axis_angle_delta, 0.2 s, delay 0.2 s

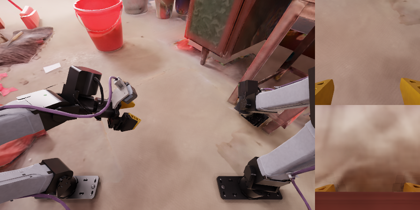R 303 -444 24, 33 -63 -70, -86 -50 4, 71. L 200 81 173, 27 -77 -57, -93 -37 5, 69. Camera -87 0 563, 63 0 -77, 0 -100 0

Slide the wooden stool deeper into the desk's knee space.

right position: 1.1 -2.8 1.9; rotation: -0.53 -0.84 -0.12 6.0; gripper: 7.0
left position: 0.0 0.0 0.0; rotation: -0.06 0.85 -0.52 0.1; gripper: 7.0
